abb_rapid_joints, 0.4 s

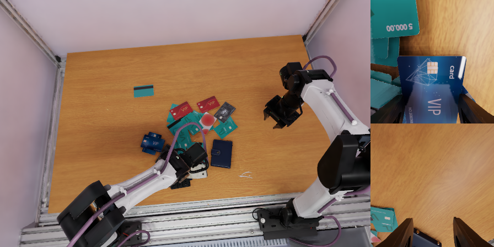R joints -2 108 86 -74 -8 52, 328 -292 93, -11 14 -98, -81 -58 1, 37. L joints -55 102 59 -45 -3 31, 181 57 16, 6 0 -100, -100 -7 -6, 53. Camera 68 32 864, 34 -1 -94, -9 -100 -2
T_ROB_R: MoveAbsJ [-2.0,108.1,85.8,-73.6,-7.9,52.2], vmax, fine, tool0;
T_ROB_R: g_MoveTo 37.5;
T_ROB_L: MoveAbsJ [-55.1,101.9,59.3,-44.8,-2.7,30.9], vmax, fine, tool0;
T_ROB_L: g_MoveTo 52.7;

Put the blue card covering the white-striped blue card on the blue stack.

T_ROB_R: g_MoveTo 37.0;
T_ROB_L: MoveAbsJ [-55.2,98.4,65.1,-54.5,-3.0,30.8], vmax, fine, tool0;
T_ROB_L: g_MoveTo 48.8;
